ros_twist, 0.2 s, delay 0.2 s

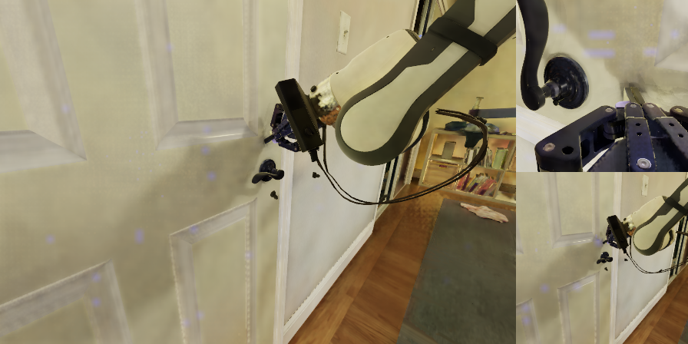R 828 8 219, 86 -4 -51, 51 0 86, 0. Camera 470 448 314, 64 -70 -31, -74 -67 0

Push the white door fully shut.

twist: {linear: {x: 0.025, y: 0.000, z: -0.002}, angular: {x: 0.01, y: -0.01, z: -0.03}}
gripper: {position: 0.000}
